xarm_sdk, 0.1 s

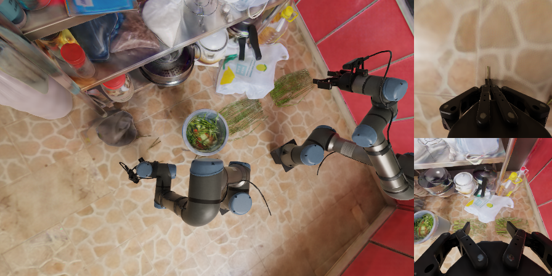R 374 -316 582, 51 0 -86, -2 -100 -1, 88. L 381 575 13, 0 -1 -100, 100 10 0, 3. Camera 415 509 1404, -4 -25 -97, -47 -85 24
right.set_servo_cartesian([373.7, -315.5, 581.9, -179.4, -30.7, -1.5])
right.set_gripper_position(850)
left.set_servo_cartesian([381.4, 575.0, 12.8, -179.7, 0.3, 95.6])
left.set_gripper_position(29)

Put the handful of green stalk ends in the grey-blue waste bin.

left.set_servo_cartesian([381.2, 573.8, 20.7, -179.7, 0.3, 95.6])
left.set_gripper_position(24)
